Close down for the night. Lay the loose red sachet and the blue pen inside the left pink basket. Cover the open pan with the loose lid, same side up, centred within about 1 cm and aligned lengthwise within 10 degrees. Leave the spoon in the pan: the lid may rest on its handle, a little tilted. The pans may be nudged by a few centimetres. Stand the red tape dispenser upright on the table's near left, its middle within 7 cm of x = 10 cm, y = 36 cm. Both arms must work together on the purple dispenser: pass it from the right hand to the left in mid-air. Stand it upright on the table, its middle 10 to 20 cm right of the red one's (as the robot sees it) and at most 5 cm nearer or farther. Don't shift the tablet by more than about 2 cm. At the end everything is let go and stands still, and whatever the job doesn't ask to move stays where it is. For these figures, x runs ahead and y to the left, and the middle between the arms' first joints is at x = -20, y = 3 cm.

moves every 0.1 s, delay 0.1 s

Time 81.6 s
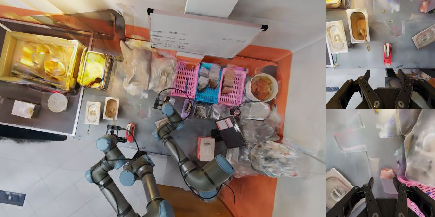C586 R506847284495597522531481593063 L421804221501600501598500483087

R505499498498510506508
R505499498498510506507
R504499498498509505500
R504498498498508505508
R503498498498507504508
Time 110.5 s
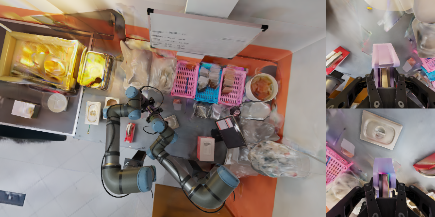C586 R482824265487595527423507436059 L476827273528593476577493564059

R500500500500500500529
R500501500500500500521
R502490497500500500509
R503480494
R504462492
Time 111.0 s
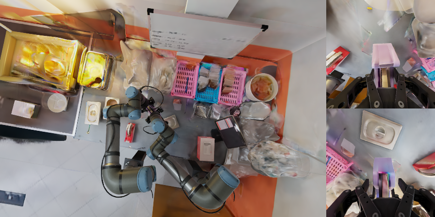C586 R482822265486595527423507436087 L476827273528593476577493564059

R502454492
R506448496500502501500
R510451499499505501500
R522459508498511503500
R529467514498516504500
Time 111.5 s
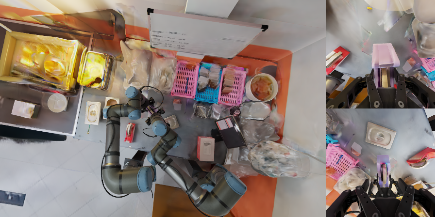C586 R485801263486595527421505439087 L476827273528593476577493564059

R535474519497519505500
R534474518497519505500
R535474518497519505500
R535474518498519505500
R523483512498512503500
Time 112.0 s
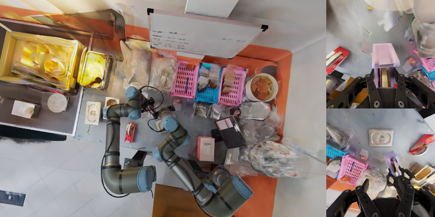C586 R500788270486595527407497464087 L476827273528593476577493564059

R510493505499505501500
hold
R501502500
R501502500
R501502500
R501502500
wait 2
